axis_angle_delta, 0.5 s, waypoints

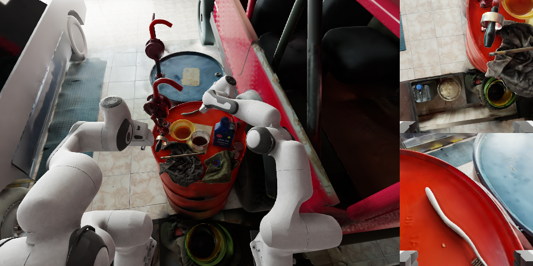R 781 -1 84, 19 47 -86, 94 -35 1, 77. L 330 314 297, -1 0 -100, 1 -100 0, 78. Camera -144 34 1101, 57 -1 -82, 1 -100 2

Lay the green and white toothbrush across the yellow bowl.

right position: 0.4 0.9 -0.6; rotation: 0.92 -0.39 -0.04 1.0; gripper: 7.8
